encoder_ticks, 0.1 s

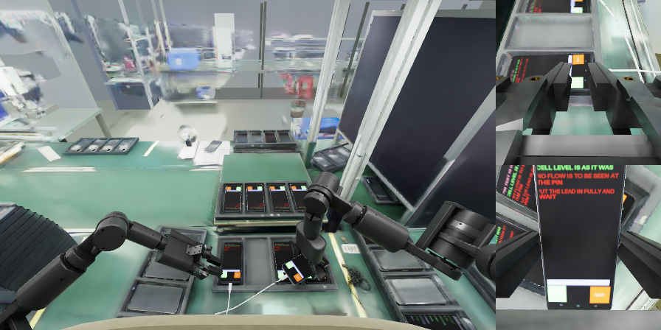R joints -37 81 31 -81 42 107 117, 457 -205 51, 5 -12 -99, -88 -47 1, 74. L joints -104 -76 131 -110 -50 76 40, 431 97 88, 1 -71 -71, -100 -2 0, 18. Torso joints 93. Base. Camera 113 0 753, 80 0 -61, 0 -100 0
1622,2975,2403,1131,2526,3271,3375,74,864,1179,3538,792,1478,2918,2503,18,93,0,0,2048

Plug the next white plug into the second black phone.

1631,3012,2400,1180,2520,3241,3264,62,864,1179,3538,792,1477,2918,2503,20,93,0,0,2048
